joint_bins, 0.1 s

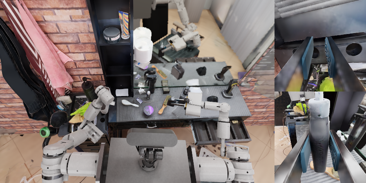R joints -73 64 97 -99 97 87 -67, 452 -193 202, 25 93 -26, 97 -22 12, 22. L joints -124 -99 128 -106 -9 129 51, 460 265 78, 19 -1 -98, -98 8 -19, 16. Camera -128 48 1168, 56 1 -83, 3 -100 2

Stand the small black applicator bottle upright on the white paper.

130 132 122 130 121 123 132 29 128 128 128 128 128 128 128 43
